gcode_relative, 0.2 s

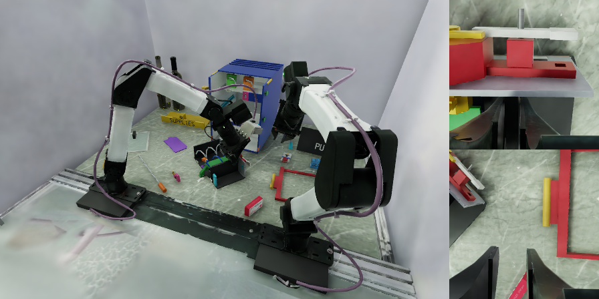R 230 -200 216, 61 21 -76, 5 -97 -22, 16. L 255 -43 59, 35 -31 -88, -65 -76 1, 8. Camera -447 -266 627, 77 29 -58, 35 -94 0

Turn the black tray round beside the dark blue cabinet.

T1 G91 G1 X0.0 Y0.0 Z0.0 A0.0 B0.0 C0.0 S15.7
T2 G91 G1 X11.9 Y2.7 Z-0.9 A0.2 B0.2 C7.9 S0.0
